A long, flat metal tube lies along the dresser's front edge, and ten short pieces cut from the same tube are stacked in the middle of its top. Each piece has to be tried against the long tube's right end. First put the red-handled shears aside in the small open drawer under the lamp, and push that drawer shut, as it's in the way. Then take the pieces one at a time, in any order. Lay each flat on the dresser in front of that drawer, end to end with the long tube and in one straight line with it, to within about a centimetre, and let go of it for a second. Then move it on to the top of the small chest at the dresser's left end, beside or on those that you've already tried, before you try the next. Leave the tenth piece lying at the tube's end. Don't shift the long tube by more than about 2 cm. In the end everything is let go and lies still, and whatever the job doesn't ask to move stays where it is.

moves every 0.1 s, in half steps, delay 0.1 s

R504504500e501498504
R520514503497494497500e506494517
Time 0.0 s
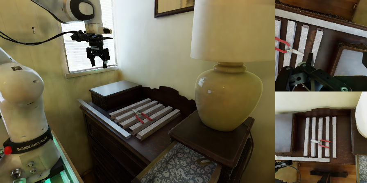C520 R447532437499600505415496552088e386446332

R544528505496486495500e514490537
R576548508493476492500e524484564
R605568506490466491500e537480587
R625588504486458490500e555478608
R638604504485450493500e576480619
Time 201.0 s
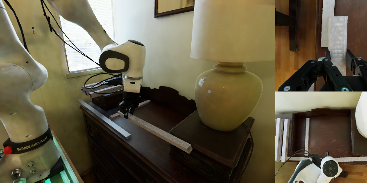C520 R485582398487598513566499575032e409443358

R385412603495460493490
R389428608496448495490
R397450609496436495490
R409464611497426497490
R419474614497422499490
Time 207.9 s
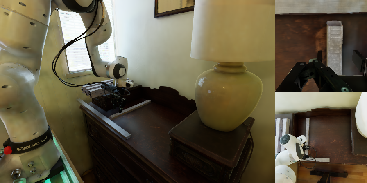C520 R464606450487599489431499572059e442458380

hold
R499518498
R499536498
R500546500
R500550504
R498538507
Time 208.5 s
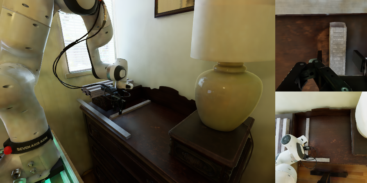C520 R465610448487598487431500572059e443460381

R499522509
R501510508
R502502510
R501500508502500499460
R500500506502500499460
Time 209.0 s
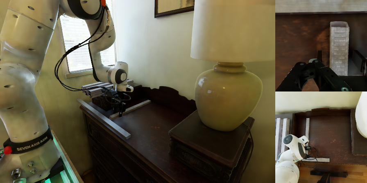C520 R464613449486598487431500572058e446462383

R500502504502500499460
R501502502502500499460
R500502500500500500462
R499502498500500500468
R499502498500500500468
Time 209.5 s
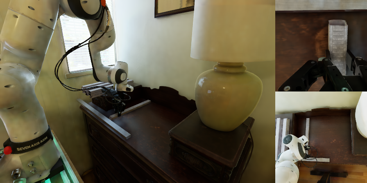C520 R465613449487598488431500572032e446462383

R499502498500500500468
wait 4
R496472495
R493442492
R485412478500522500490
R476384460500542500490
R473398438497562499490
R471422421497574497490
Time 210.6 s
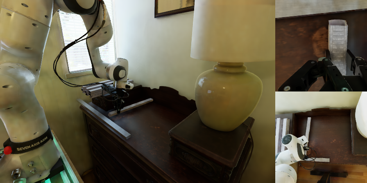C520 R464606450485598492441497581032e442458380

R466450414495582498490
R466470419497586497490
R468478425499588496490
R472480429499590496490
R476478434499590496490
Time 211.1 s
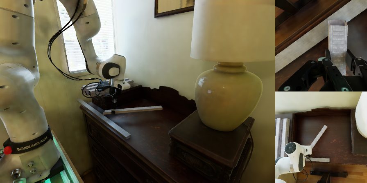C520 R459601438482598499490499599032e430450373

R477476438498590494490
R480476446498590494490
R480476452498590494490
R503478439499586496490
R527478424499582496490
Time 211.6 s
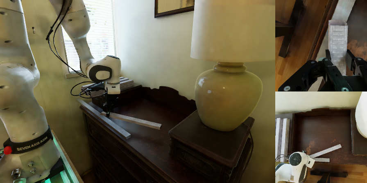C520 R455601429485598508546500589032e422446369

R567480394499562496490
R600480369499542496490
R621482355499524498490
R626484353502510499490
R625486353
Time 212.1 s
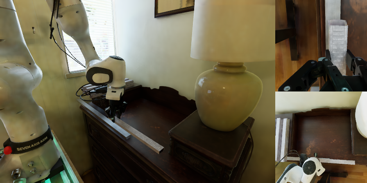C520 R470600409491599511574499567032e419445364

R621486361501494504490
R617494373502492506490
R617504384502490506490
R593536416503490507490
R569564444503490507490
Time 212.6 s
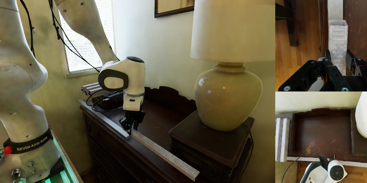C520 R493599382493599511575498566032e427446358

R539574479503492509490
R523570500503492507490
R514546508503492503490
R512522508503494501490
R510504505503494501490
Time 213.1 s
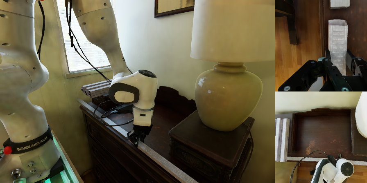C520 R499611377490599510574501567032e442452356

R510492505503494501490
R508490504503494501490
R505490502503494501490
R501492502
R498494501
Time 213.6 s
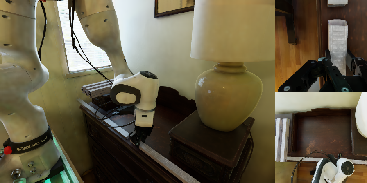C520 R501612377490599511573500569032e444453356

R496494501
R496494501
R496494501
R496496501
R496496501
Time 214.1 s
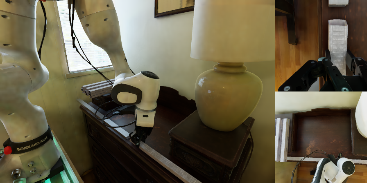C520 R500611377489599511572500570032e444453356

R498496501
R498496501
R498496501
hold
hold
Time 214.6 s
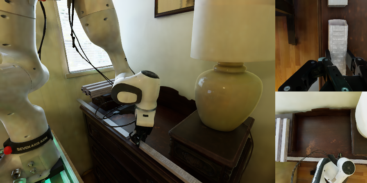C520 R501611377489599511572500570032e444453356

hold
hold
hold
hold
hold
hold
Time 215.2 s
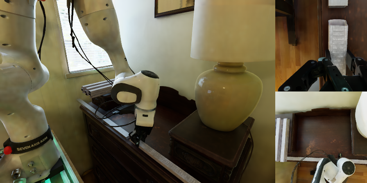C520 R500611377488599511572500569032e443453356

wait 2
R495506508
R487512516499500498490
R482516521
R483518523
R492514518
R500512513498502494490
R505510509498504494490
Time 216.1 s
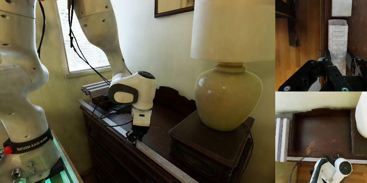C520 R496612380488599511571501571032e443453356

R507510506499504496490
R507508506
R507508506
R506508504499504496515
R503508503497504499515
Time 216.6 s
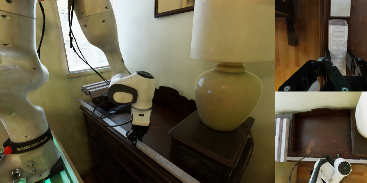C520 R497612381490599511571500570032e443453357

R501508502498502501515
R501508497498500501508
R502506495
R502504495
R503502497
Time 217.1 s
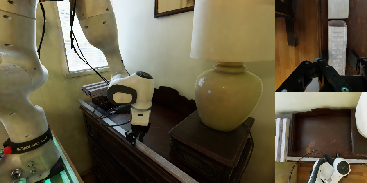C520 R497613381490599511572500569046e444453357

hold
R504500500
hold
hold
hold
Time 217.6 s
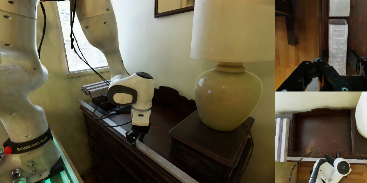C520 R497613381490599510572500570046e444453357

R500502500
R498502501
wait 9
R500472500500500500540
R500444500500500500540
R498398501500500500540
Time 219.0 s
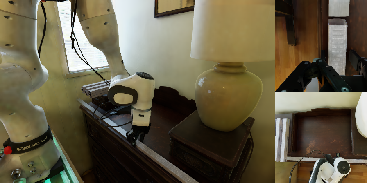C520 R498613381490599510572500570053e443453357

R496358500500500500531
R493346498500502500523
R488350496502502499514
R483380496502502499506
R480410497
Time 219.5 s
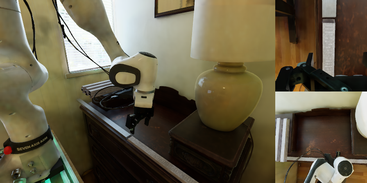C520 R500593381490599510571500570088e427446356

R479448495
R479474495
R480488497
R480494497
R482494498
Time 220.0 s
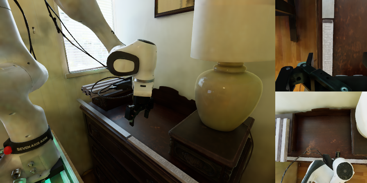C520 R499584381491599510571500570088e418443356

R486492497
R490492497
R495492498
R497496499
hold
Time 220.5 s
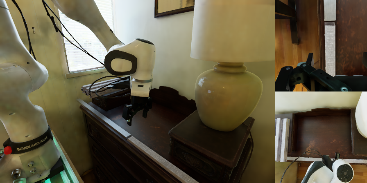C520 R497584381490599511573500568088e416443356

hold
R501504502
R503502503
R503502503
R503502501
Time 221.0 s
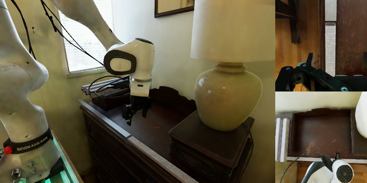C520 R497583381490599511572499569088e415443356

R503502501
R504502500
R503502501
R503502501
R503502501
R503502501
R503502501
R503502501
R503502501
R503502501
R504502500
R505500502
R504500500
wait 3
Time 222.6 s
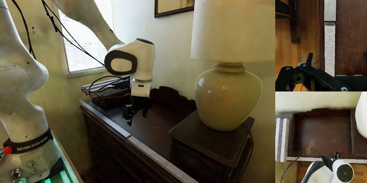C520 R497584381490599511572500569088e416443356

hold
hold
hold
hold
hold
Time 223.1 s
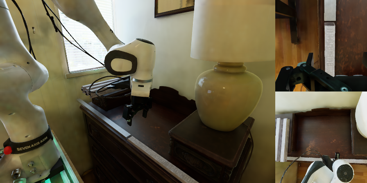C520 R497584381490599511572500569088e416443356

hold
hold
hold
hold
hold
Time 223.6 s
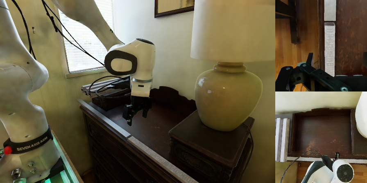C520 R497584381490599511572500569088e416443356

done
